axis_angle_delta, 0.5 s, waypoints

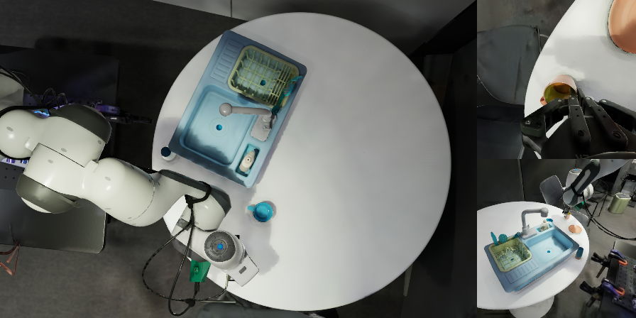R 600 -317 38, 12 -20 -97, 0 98 -20, 4. Camera 591 -130 1516, 0 7 -100, 100 7 0

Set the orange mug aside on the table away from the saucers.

position: 0.0 0.3 -0.4; rotation: 0.41 -0.91 -0.10 1.9; gripper: 0.0
